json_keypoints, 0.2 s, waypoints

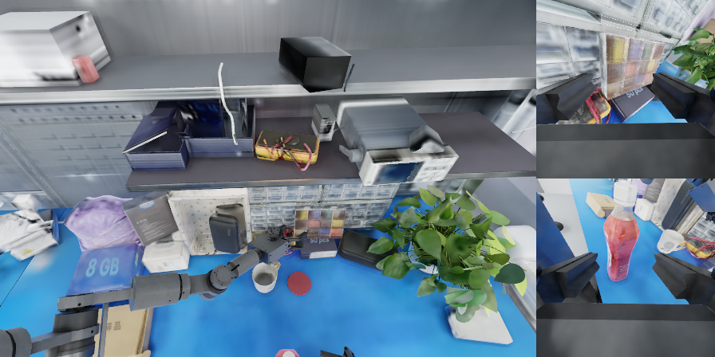R 217 -114 159, 41 75 -52, 91 -40 14, 73. L 632 -94 156, 67 -63 -39, -55 -77 30, 74. Base. Camera 104 4 932, 72 0 -70, -1 -100 -1
{"right": {"points": [168.5, -203.8, 221.2, 174.9, -95.4, 152.1, 259.5, -132.3, 165.0]}, "left": {"points": [551.7, -18.1, 203.1, 605.6, -130.5, 170.0, 657.8, -57.5, 141.5]}, "base": [0.0, 0.0, 0.000]}

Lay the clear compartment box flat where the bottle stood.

{"right": {"points": [288.3, -214.0, 198.8, 319.9, -136.7, 100.7, 393.9, -153.6, 156.4]}, "left": {"points": [552.5, -17.1, 203.8, 606.0, -129.6, 170.8, 658.4, -56.9, 142.0]}}
